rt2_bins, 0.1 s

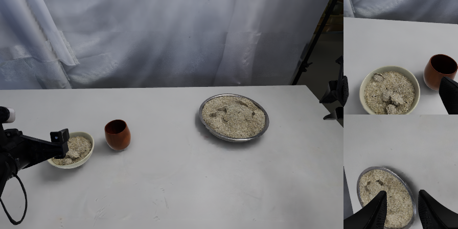R 344 -350 210, 49 -7 -87, -87 4 -50, 31. L 300 270 187, 90 4 -44, 5 -100 0, 89. Camera 17 -12 495, 74 1 -67, 0 -100 -2

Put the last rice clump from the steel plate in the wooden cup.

0 128 128 128 128 128 128 175 128 128 128 128 128 128 24
